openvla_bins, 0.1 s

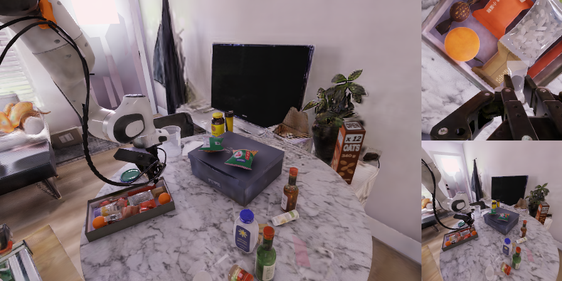R -230 158 827, 4 88 46, -93 -13 34, 18. Camera 588, -6 -88 -47

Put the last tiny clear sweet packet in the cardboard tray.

128 130 129 128 128 127 0
